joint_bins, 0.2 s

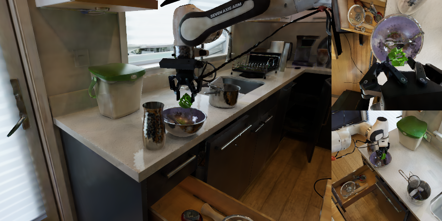R joints -13 23 17 -88 -9 108 84, 668 1 135, -3 -5 -100, 98 20 -4, 63. Camera 185 669 403, 62 -70 -36, -75 -66 0

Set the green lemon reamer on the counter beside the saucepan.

126 133 125 135 128 126 123 65
